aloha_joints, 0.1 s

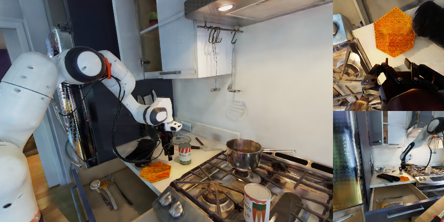R joints -2 32 -1 -108 1 141 28, 636 -28 75, 0 -1 -100, 53 85 -1, 62. Camera -8 -572 552, 75 62 -24, 62 -78 -8
[-0.028, 0.552, -0.014, -1.880, 0.018, 2.464, 0.494, 0.70]

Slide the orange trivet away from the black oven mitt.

[-0.047, 0.643, -0.003, -1.788, 0.025, 2.460, 0.461, 0.70]
